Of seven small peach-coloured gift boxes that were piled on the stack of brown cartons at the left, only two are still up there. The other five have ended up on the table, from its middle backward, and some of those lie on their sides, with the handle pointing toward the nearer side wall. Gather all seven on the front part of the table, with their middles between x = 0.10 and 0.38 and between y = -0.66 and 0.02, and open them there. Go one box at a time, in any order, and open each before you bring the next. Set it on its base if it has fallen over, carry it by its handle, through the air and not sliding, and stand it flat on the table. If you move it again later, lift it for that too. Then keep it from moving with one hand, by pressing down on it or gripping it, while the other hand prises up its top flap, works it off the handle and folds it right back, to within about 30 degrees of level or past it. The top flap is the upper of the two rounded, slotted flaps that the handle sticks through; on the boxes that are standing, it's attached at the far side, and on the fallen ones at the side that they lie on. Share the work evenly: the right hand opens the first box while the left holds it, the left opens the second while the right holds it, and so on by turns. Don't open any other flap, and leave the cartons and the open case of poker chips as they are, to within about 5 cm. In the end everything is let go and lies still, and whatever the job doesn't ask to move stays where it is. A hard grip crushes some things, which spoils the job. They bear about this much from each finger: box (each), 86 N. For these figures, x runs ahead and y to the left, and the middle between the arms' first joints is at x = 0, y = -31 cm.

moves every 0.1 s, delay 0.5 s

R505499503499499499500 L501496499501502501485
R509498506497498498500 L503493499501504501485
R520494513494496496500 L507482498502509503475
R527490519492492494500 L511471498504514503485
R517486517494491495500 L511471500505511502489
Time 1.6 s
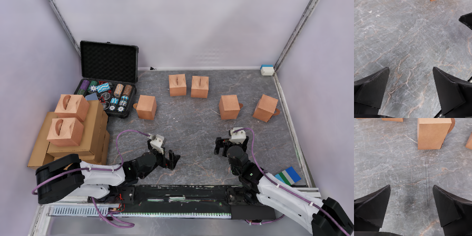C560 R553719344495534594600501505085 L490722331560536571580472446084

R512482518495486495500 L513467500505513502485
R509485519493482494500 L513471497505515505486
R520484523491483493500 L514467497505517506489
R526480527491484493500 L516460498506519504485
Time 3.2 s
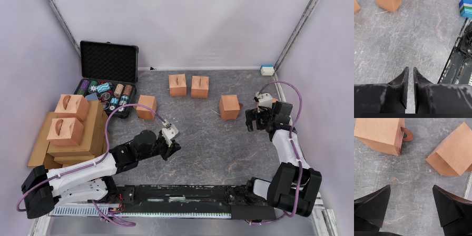C560 R592711368487569572595488528085 L501694327583541538545491411000

R515493507493490496500 L504483497503509501500
R512494505494491497500 L503485498503507501500
R515493507495493497500 L503485500503506500500
R515494507496494498500 L504483501503505499500
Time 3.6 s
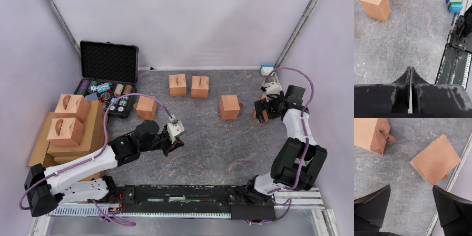C560 R604708377486576563591485539085 L504687326586544526531496405000

R512494506496495498500 L503483502503504498500
R509494505497496498500 L503484502503504498500
R508494504498496498500 L503485503502503497500
R509494503498497498500 L503485503502502497500
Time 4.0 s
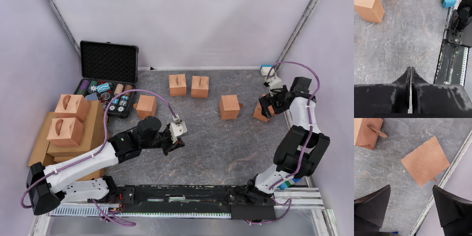C560 R608707379484581557588485546085 L505686325586547521525497403000

R510494504498497498500 L503485503502502497500
R511494505498497497500 L504485503503502497500
R508495503499498498500 L503486503503502497500
R506495501 L502492501
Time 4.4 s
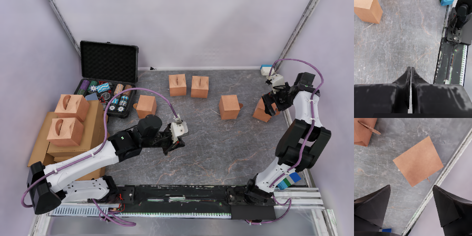C560 R611707381483583553585486550085 L505685324586548519522498403000

R504494500 L501497501
R504494501
R504493502
R504493502
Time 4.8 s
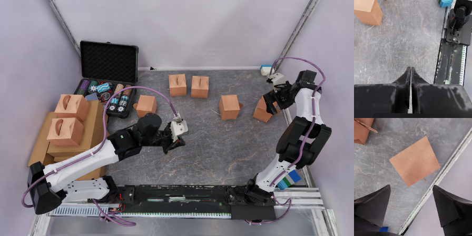C560 R613707383483584551584486552085 L505682325587546518521499402000

R504494502
R502497500
hold
hold
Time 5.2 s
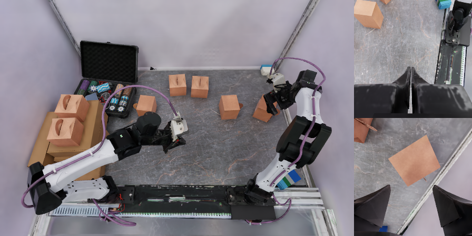C560 R613707382483585550584486552085 L506681325587546518520500402000

hold
hold
hold
R503508503
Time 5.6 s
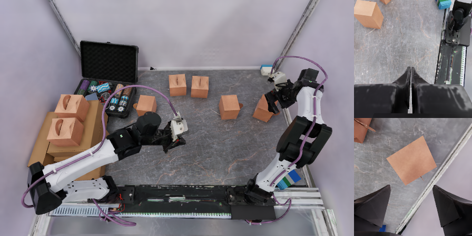C560 R614705383483584551584485553085 L506681325587546518520500402000

R506516505
R509530506
R510541507
R507537504
R503538504501501499500
R501535505503502499500
R499528504503509499495
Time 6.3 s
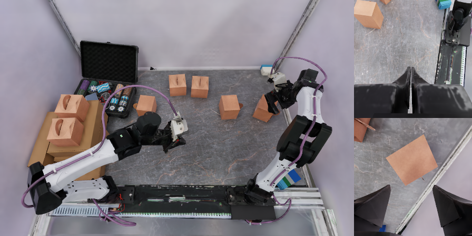C560 R615707383483585550584485553085 L506681325587546518520500402000

R497522502502516499495
R496511502502523499494
R494503503503527499500
R492496503504529499500
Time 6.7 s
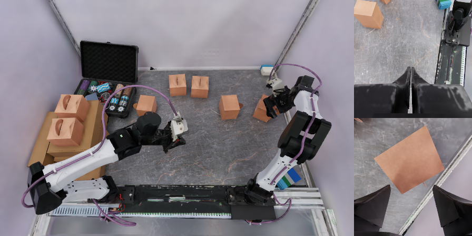C560 R617719383483586549584486552085 L506681325587546518520500402000

R493490503505531499500
R494487503505532499500
R493489502505533499500
R493491501505534499500
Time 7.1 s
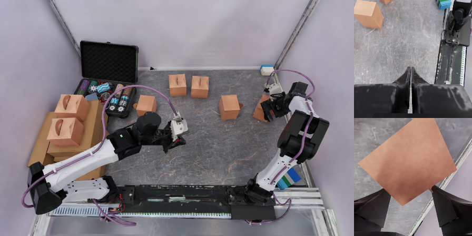C560 R617727382490587549590487542079 L506681325587546518520500402000

R493492500504534498500
R493492500504534498500
R494492500504534498500
R494492501505535498500
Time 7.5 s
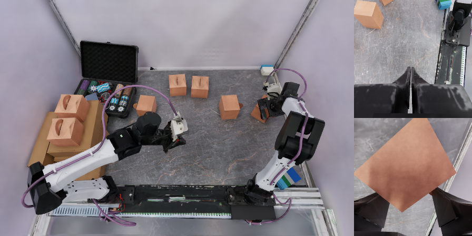C560 R614727382503587549597486519079 L506681325587546518520500402000

R495492501504535498500
R495492502504535498500
R495493503503535498500
R496496503502535498500
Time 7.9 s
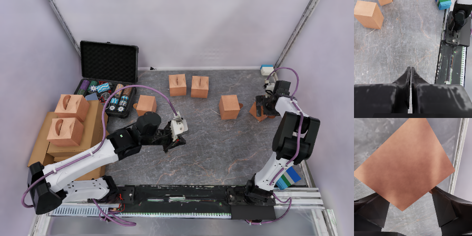C560 R612727383518587546598484492079 L506681325587545518520500402000

R496498501501535498500
R496499500501535498500
R496499499501535498500
R497497497501527498505
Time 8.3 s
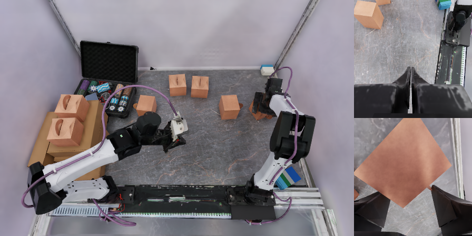C560 R609725384533586539591483461079 L506681325587545518520500402000

R498494496500520498505
R500481493500507497500
R502467494500497497500
R504461492502489497492
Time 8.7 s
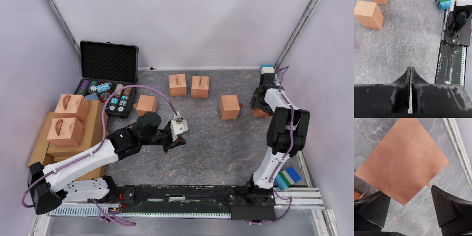C560 R607725386542586530578483440079 L506681325587545518520500402000

R506453491505483498492
R507458490509478499486
R508472486510475501491
R507489485510473501486
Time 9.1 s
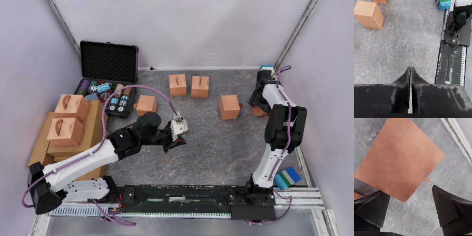C560 R606723386546586522568482429083 L506681325587545518520500402000

R505496491511471502491
R503494496513470502487
R503489499515469502492
R503486500516469502487
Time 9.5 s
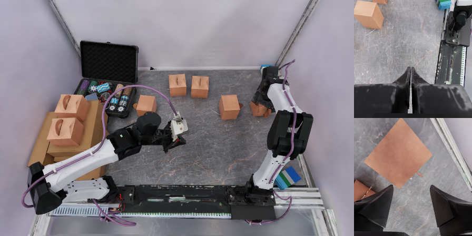C560 R608713384542585532577484438071 L506681325587545518520500402000

R501487501515470501491
R498489502513475501494
R496491502512478501493
R495492501511479501494
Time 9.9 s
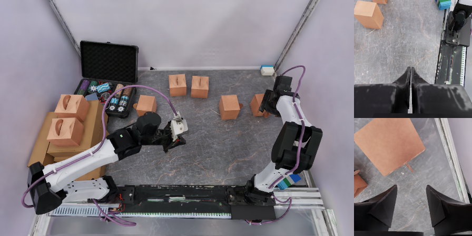C560 R611714377530585544590491457056 L506681325587545518520500402000

R497492499511480501495
R497491500510483500500
R496491500510485500500
R495491500509485500500
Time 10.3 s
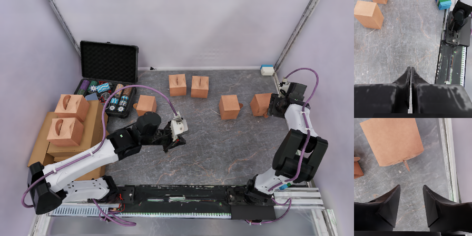C560 R613712375514580558598498480044 L506681325587545518520500402000

R494492500508489500500
R495493501507492500500
R493494502506494500500
R493494502505496500500
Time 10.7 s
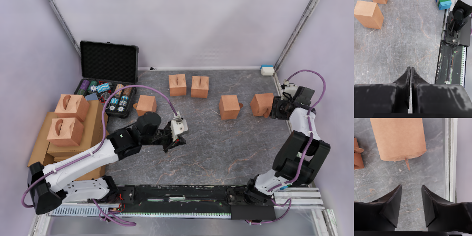C560 R614712373505578563600500492040 L506681325587545518520500402000

R495494502505497500500
R495494501505498500500
R496494501504498500500
R498495502503499499500
